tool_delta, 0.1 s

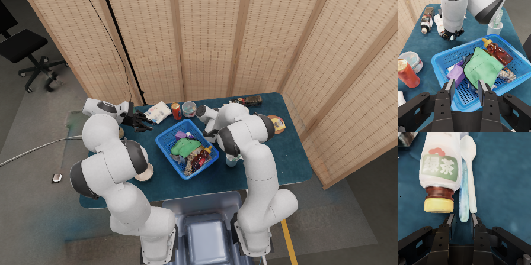R 126 1225 792, 41 88 22, 47 1 -88, 24. L -287 968 650, 76 65 9, 12 0 -99, 35. Camera 1248, -2 85 53, 100 2 0

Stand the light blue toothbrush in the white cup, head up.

R498502497500500500499 L500500500500500500501
